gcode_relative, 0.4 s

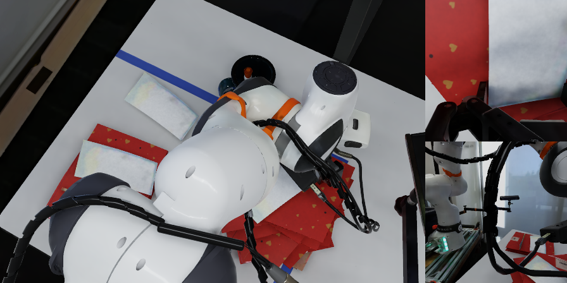R 511 -327 136, -3 -3 -100, 75 66 -5, 85. Camera 50 -183 1251, 40 5 -91, 12 -99 0

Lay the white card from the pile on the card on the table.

G91 G1 X0.2 Y0.2 Z0.5 A0.1 B0.0 C0.1 S40.3
